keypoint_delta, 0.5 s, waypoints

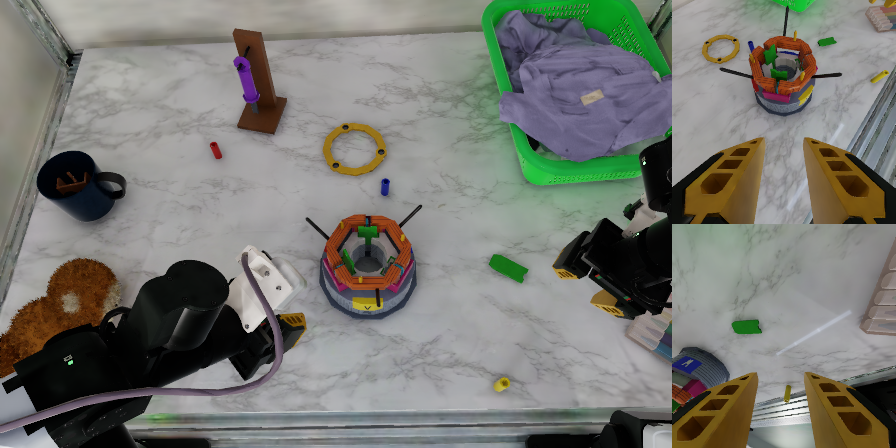R 288 604 211, -20 98 8, 76 21 -62, 43. L -87 574 179, 57 68 47, 64 -1 -77, 36. Camera 696, -4 89 45, 100 5 0

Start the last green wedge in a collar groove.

R456525535511513426545497543 L500500500503500496497501503
